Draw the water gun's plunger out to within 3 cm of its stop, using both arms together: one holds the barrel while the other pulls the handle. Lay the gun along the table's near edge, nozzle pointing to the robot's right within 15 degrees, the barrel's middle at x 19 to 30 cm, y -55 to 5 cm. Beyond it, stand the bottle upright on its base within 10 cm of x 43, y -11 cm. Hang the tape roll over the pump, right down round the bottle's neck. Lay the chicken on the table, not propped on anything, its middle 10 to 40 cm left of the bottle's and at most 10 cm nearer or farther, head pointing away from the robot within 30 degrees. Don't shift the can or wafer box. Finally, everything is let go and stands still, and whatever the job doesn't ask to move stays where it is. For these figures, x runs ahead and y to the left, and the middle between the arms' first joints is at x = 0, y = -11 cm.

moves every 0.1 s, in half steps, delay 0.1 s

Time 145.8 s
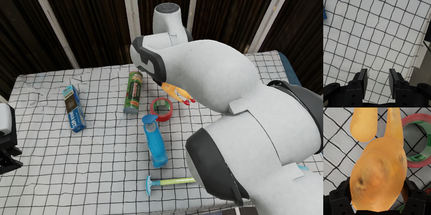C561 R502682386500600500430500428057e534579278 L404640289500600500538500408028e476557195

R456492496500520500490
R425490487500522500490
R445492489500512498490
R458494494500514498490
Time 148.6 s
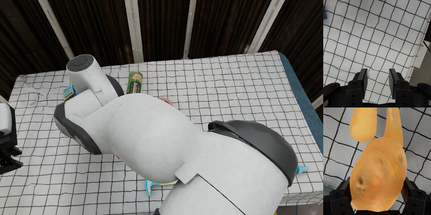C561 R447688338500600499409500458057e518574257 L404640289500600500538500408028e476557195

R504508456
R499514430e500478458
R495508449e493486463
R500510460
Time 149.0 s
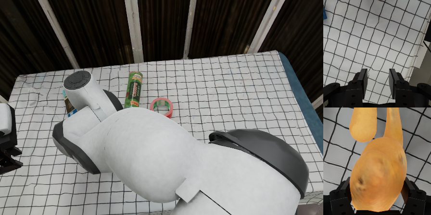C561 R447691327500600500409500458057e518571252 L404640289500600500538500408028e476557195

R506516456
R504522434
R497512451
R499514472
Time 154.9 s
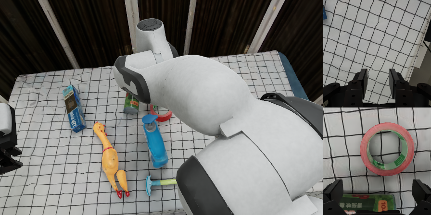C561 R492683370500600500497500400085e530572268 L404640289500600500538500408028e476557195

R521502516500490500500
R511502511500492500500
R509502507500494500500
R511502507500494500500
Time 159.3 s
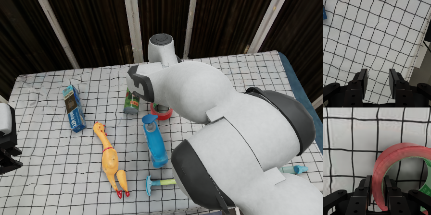C561 R498700375499600500509500400014e529580275 L404640289500600500538500408028e476557195

R494394481500494498490
R494394477500494498490
R492400475500492498490
R492400473498492498490
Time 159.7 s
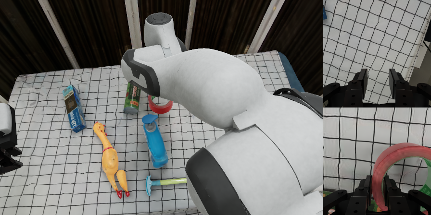C561 R496678372499600500515500401014e534570268 L404640289500600500538500408028e476557195

R491398469498494498490
R489398469500494498490
R487400467502494498490
R489402465500494498490
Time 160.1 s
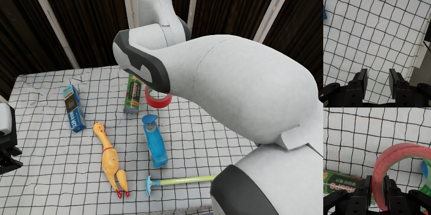C561 R494657366499600500520500402014e540562259 L404640289500600500538500408028e476557195

R492402461500492498490
R490402461500492498490
R489406451500494498490
R487412445500494498490
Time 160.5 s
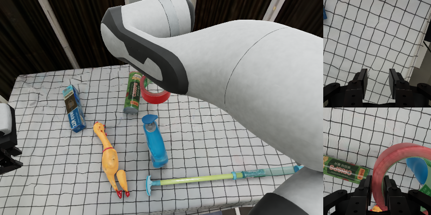C561 R491636357499600500526500403014e546556252 L404640289500600500538500408028e476557195

R490436441500494498490
R492458439500496498490
R493478445500496498490
R493492449
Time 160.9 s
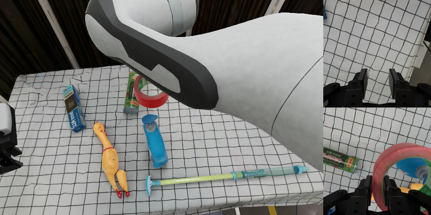C561 R488623345500600500530500405014e553552244 L404640289500600500538500408028e476557195

R496500455500498500490
R500508462
R498506474502498500490
R498502480
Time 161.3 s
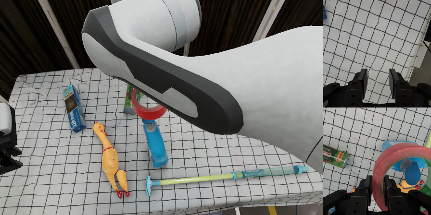C561 R487623336500600499532499405014e558550240 L404640289500600500538500408028e476557195

R498502484
R499506488
R499506490502498498490
R499508488
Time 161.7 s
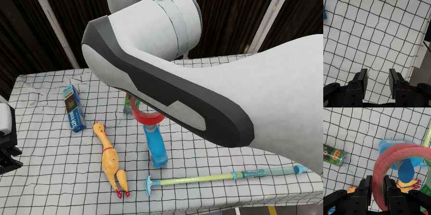C561 R487624333500600499533499406014e560549238 L404640289500600500538500408028e476557195

R497506488
R499506490
R500504496
hold
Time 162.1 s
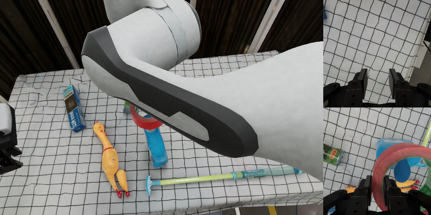C561 R487625330500600500534500406014e561549237 L404640289500600500538500408028e476557195

hold
hold
hold
hold
hold
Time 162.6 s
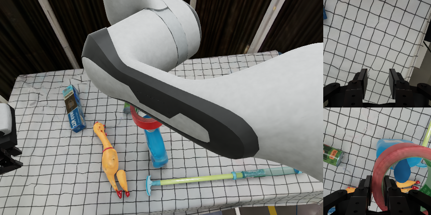C561 R487625330500600500534500406014e561549237 L404640289500600500538500408028e476557195

R500522502
R500546504
R499566506
R499560506
R500544504
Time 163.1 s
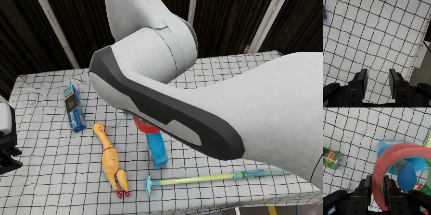C561 R487635331501600500534500406014e560549238 L404640289500600500538500408028e476557195

R500532502
R500528504
R500526504
R500520502
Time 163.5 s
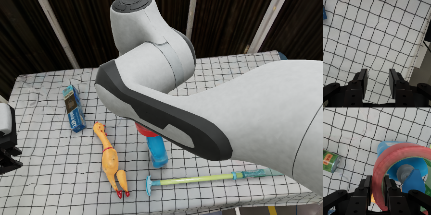C561 R487642331501600501534500406014e558549239 L404640289500600500538500408028e476557195

R500516502
R500516502
R500518504
R500518502
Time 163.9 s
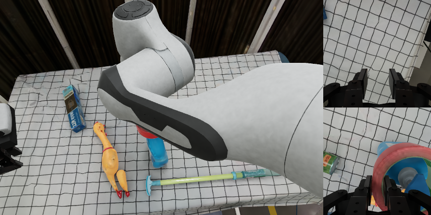C561 R488645331501600501534500406014e558550239 L404640289500600500538500408028e476557195

R500512502
R500506502
hold
hold
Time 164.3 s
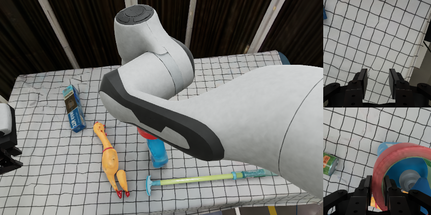C561 R488647331501600500534500406014e557550239 L404640289500600500538500408028e476557195

hold
R498500502500500502514
R498500502500500502507
R500500500500500500507
hold
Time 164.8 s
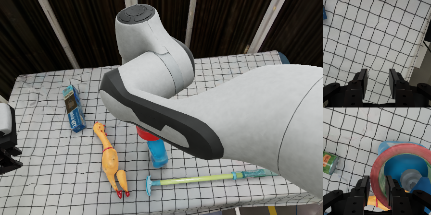C561 R487647332500600500534500406021e557550240 L404640289500600500538500408028e476557195

hold
hold
hold
R500476500
R500452500
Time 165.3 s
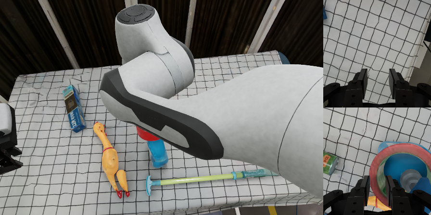C561 R488646332500600500534500406021e557550239 L404640289500600500538500408028e476557195

R500412498
R502392496
R502406498
R502432498
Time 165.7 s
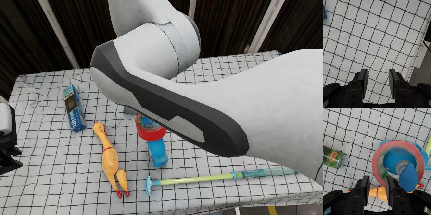C561 R487629332500600501534501406021e560549238 L404640289500600500538500408028e476557195

R500476500
R500494498
hold
hold
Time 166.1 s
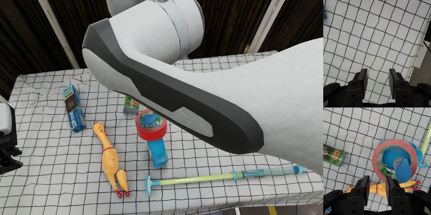C561 R487623332500600500534500406021e561549237 L404640289500600500538500408028e476557195

hold
hold
hold
hold
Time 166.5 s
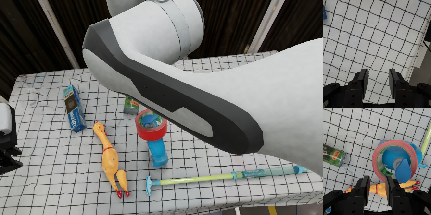C561 R488623332500600500534500406021e561549237 L404640289500600500538500408028e476557195

hold
hold
hold
hold
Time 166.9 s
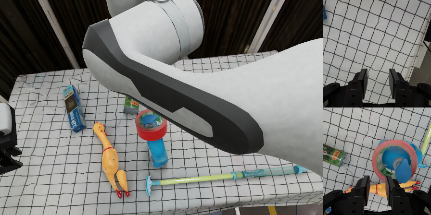C561 R488623332500600500534500406021e561549237 L404640289500600500538500408028e476557195

hold
hold
hold
hold
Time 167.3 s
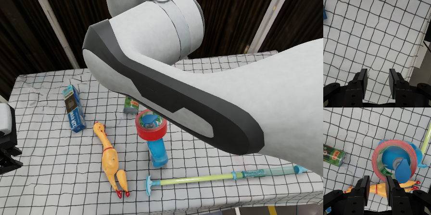C561 R488623332500600500534500406021e561549237 L404640289500600500538500408028e476557195

hold
hold
hold
hold
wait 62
done
